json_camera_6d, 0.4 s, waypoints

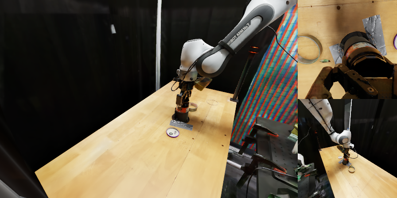R 196 43 695, 1 87 49, -64 38 -67, 72. Camera 470, 0 -87 -49
{"arm": {"position": [0.196, 0.043, 0.695], "rotation": [0.765, 0.309, -0.566, -0.645, 0.377, -0.665], "gripper": 0.072}}

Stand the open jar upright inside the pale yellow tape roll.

{"arm": {"position": [0.195, -0.018, 0.661], "rotation": [0.767, 0.310, -0.562, -0.641, 0.378, -0.668], "gripper": 0.031}}
